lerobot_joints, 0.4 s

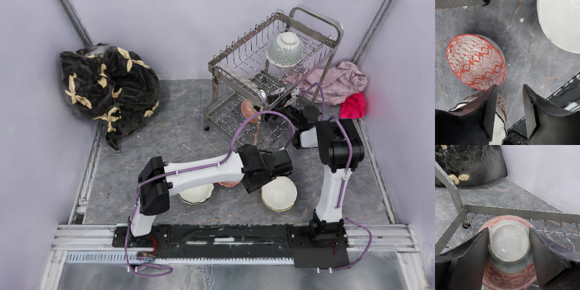R joints 4 121 54 81 -50 12, 476 -131 159, 55 82 18, 83 -55 -2, 50. L joints -73 115 104 -67 -18 -9, 161 -63 133, 35 -12 -93, -84 -48 -26, 31. Camera -170 9 954, 50 3 -87, 1 -100 -3
{"right_j1.pos": 4.2, "right_j2.pos": 121.0, "right_j3.pos": 54.4, "right_j4.pos": 81.5, "right_j5.pos": -50.2, "right_j6.pos": 12.2, "right_grip.pos": 57, "left_j1.pos": -73.2, "left_j2.pos": 114.7, "left_j3.pos": 104.2, "left_j4.pos": -66.8, "left_j5.pos": -18.4, "left_j6.pos": -8.6, "left_grip.pos": 36}

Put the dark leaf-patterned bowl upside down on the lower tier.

{"right_j1.pos": 4.6, "right_j2.pos": 122.8, "right_j3.pos": 59.5, "right_j4.pos": 74.6, "right_j5.pos": -49.1, "right_j6.pos": 9.2, "right_grip.pos": 11, "left_j1.pos": -72.6, "left_j2.pos": 115.6, "left_j3.pos": 105.4, "left_j4.pos": -68.6, "left_j5.pos": -19.2, "left_j6.pos": -8.2, "left_grip.pos": 37}
